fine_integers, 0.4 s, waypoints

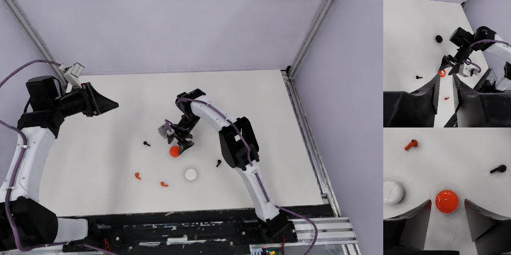R 332 21 52, -50 59 -64, 76 64 0, 62. L 380 211 297, 61 -72 -34, -43 -66 61, 22. Camera -83 -31 918, 50 -2 -86, -4 -100 0
33172,2071,5201,-9712,-20882,-4551,6156,37998,21051,29669,20589,-1593,10206,2194

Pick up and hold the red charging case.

33374,1610,3007,-9448,-21112,-4425,6179,38005,21054,29674,20585,-1595,10212,2064
